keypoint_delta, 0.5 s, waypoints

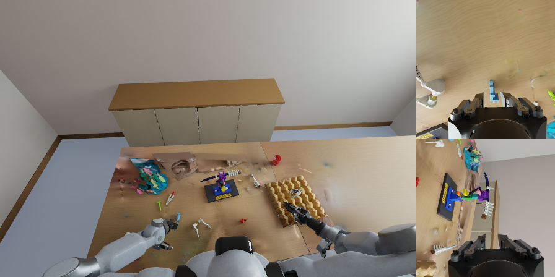R 375 997 413, -66 20 73, -12 -98 16, 23. L -224 1230 411, 15 86 49, -96 0 28, 31. Camera 1290, -2 75 66, 100 2 0

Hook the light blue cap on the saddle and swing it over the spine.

R500500500501505499500496500 L506533517498500498498501498
